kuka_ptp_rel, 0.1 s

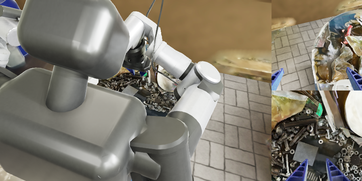R joints -81 -28 47 -98 -58 106 -17, 417 -11 117, 35 2 -93, 5 -100 -1, 31. L joints -13 46 29 -131 59 87 82, 438 317 201, 78 -22 -58, -25 -97 3, 103. Camera -172 -220 773, 59 22 -78, 35 -94 0

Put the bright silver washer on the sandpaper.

R: PTP_REL {A1 0.12, A2 1.00, A3 0.22, A4 2.36, A5 -0.67, A6 -0.63, A7 -0.94}
R: GRIP(30.1)
